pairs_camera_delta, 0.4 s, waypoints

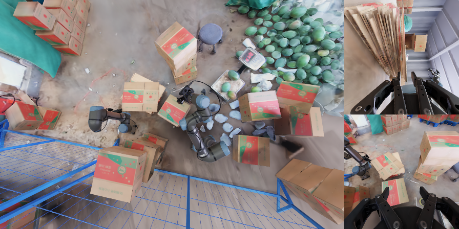R 75 -165 974, -37 -31 88, 68 -73 3, 88. L -671 -63 1590, 90 -44 -6, -13 -14 -98, 35. Camera 1641, -13 -15 -98

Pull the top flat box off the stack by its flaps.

R: position x=+0 y=+0 z=+0 grip=-1 | L: position x=+16 y=-9 z=-1 rotation rx=+0.0 ry=-0.2 rz=+0.0 grip=+1
